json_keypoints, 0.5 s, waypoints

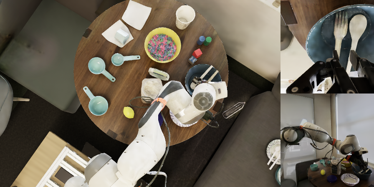R 723 -151 88, 42 -1 -91, 3 100 0, 29. Camera 346 -30 1481, 12 8 -99, 55 -83 0
{"arm": {"points": [672.6, -149.5, 196.8, 722.5, -175.4, 88.1, 724.1, -126.7, 88.1]}}

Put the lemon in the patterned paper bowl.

{"arm": {"points": [494.6, -76.4, 219.2, 538.8, -101.3, 101.7, 490.8, -26.4, 101.5]}}
